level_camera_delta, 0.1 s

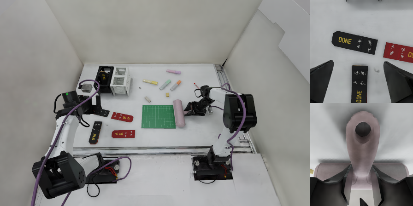R 216 828 431, -34 94 -2, 6 0 -100, 30. L -358 710 403, 1 70 72, 100 2 -3, 88. Camera 852, 0 85 52, 100 0 0

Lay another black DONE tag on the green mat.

R500496499500500500470 L503523464490502498501
